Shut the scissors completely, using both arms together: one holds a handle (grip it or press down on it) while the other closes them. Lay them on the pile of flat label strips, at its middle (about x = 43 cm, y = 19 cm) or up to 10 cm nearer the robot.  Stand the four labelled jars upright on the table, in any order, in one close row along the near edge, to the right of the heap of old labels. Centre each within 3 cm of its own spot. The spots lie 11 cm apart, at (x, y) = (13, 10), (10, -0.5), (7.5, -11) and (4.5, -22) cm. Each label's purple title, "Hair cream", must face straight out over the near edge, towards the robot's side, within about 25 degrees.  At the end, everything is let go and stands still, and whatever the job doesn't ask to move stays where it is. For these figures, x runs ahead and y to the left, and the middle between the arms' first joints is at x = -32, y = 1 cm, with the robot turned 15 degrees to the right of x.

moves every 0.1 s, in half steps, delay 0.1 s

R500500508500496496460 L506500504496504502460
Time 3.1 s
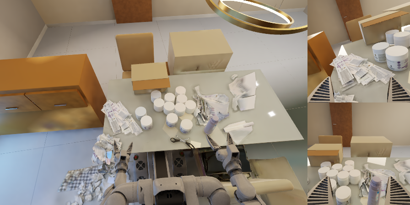C556 R591734345497535594600499503119e602759216 L436793358491538592596528498119e395730216

R499502516500492494460 L514498509492508502460
R498502532501484488460 L533494522482518505460
R499500546503478482460e561508561 L544494530475524509476e479542547
R493500562503470476460e573516596 L556484541471532510485e458558604
R490504572504464472460 L557476551469536512500
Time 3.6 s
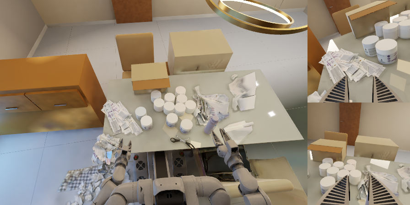C556 R592737354488536592597486518026e611760226 L444795362503554584594528478050e391730227

R488504575504460470474 L563472560465542516500e420432724
R490502580506460468495e530492544 L567468566459548520500e436352751
R487512587504456466500e527458489 L568462570455552524500e472306755
R481536587498450462500e539436486 L562454571461554520500e495346732
R483540553496466472500e530450494 L529450562473532521500e506418691
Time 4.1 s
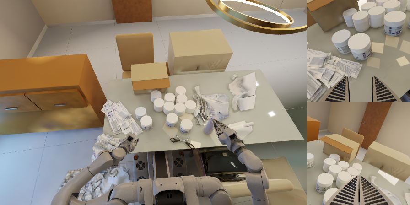C556 R590737373469538587580462546000e622760244 L460797369522576561580521444050e381722262

R482540545495470476500 L530446566469534520500e517490733
R485538557498466472500 L544438581461544524500e536422766
R482540567500462470500 L577436586452562527500e566358798
R478542567500460470500 L605432586446580533500e604300824
R476544565500460468500 L626438581446598543500e644270838
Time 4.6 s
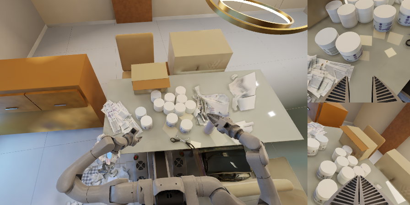C556 R587746386456547577555447564000e630749250 L465800374529582550576512436050e382722282

R474548565500460468500 L630448571445614555500e688238843
R472552565500460468500 L629468553452626567500e722216829
R473552563502462468500 L616490534464636580500e758202803
R471552562502462468500 L591516521479640591500e776208763
R469552562502460468500 L565538516497640594500e787230716
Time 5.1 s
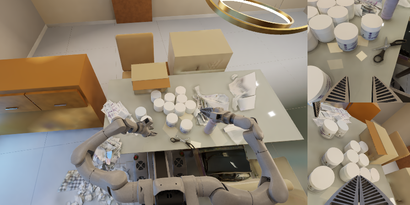C556 R580761404447562558510437577000e636737272 L504799378552583517540493409050e399715318

R467552562504460468500 L539558514509636593500e787270668
R465554562504462468500 L527568516519628585500e778324619
R464532580510458464500e461570660 L535564516522614567500e750390576
R456534600512448459500e433588695 L572550508518594541500e706456541
R434538609512442457500e418578714 L599544489507564514500
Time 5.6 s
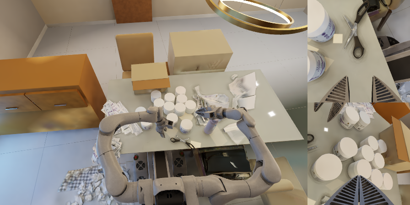C556 R581778409449572546486440579000e634737290 L521813378514599495458501409050e440693343

R401538617512434455500e403556729 L589556481500548506500
R390524612512434455500e408526717 L555558481498530504500
R390506604514438459500e415498696 L531550486498514502500
R407482587514450465500e433480659 L510530493
R432462568514464473500e452472614 L506512494
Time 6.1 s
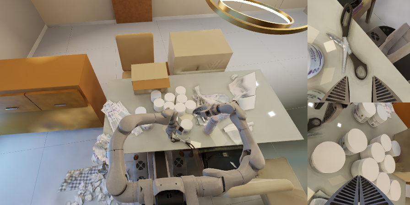C556 R572791418451580534459444572000e626747307 L533824376510599492439500421050e460697346

R463448550513482485500e475474563
R488456527510496497500
R502488508
R502494504
R502496502
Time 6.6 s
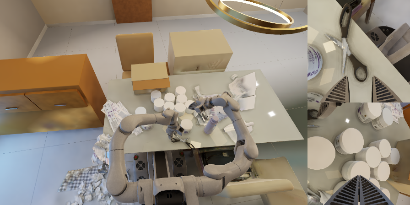C556 R568785424453581535450443565000e622744318 L533824376510599492439500421050e460698346

R500496502
R500496502
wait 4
L498520500
L498542498500502500500
L500546496
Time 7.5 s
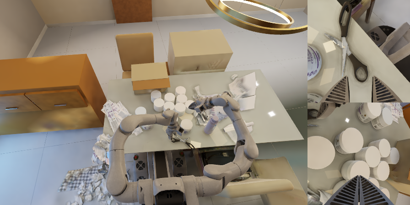C556 R568784424453581535450443565000e622744318 L533827376510599492438500421050e461699346

L502540496
L500530496
L500522496
L502510498
hold
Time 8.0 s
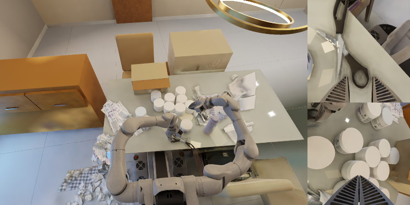C556 R567784424453581535450443565000e622744318 L533835375510599492438500422050e462705347

hold
hold
L500500500500500498460
L500500500500500498460
L498500498500500500465
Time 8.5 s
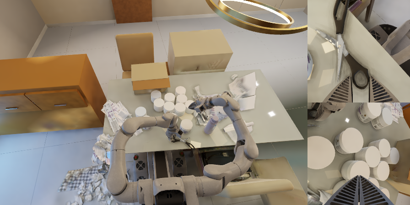C556 R567784424453581535450443565000e622744318 L533835376510599492438500422036e462705347

L500500498500500500465
L500500500500500500465
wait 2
L500480500
L500460500
L498428504
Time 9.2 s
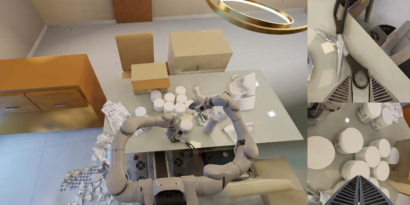C556 R567784424453581535450443565000e622744318 L533832375510599492437500422036e460702346

Re512478497 L494410506502496500490
R486506499494502500500e508476502 L482408507502476500490
R476500499490504499500 L468416504502458500490
R440518491480508497500 L458440506502448502490
R417532485474510497500 L454458505502446502490
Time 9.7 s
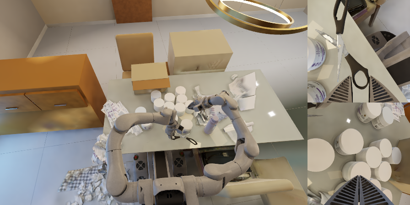C556 R563786424456585530452450571000e620741322 L529813373512599494458500409036e452693345

R403536485472510496500e467474552 L452474501502444502490
R407532487470510494500 L452484497500444502490
R408510499474512495500 L450496493498444502490
R408512497472514494500 L450502491498444502490
R410520493472512494500 L447506489498446502490
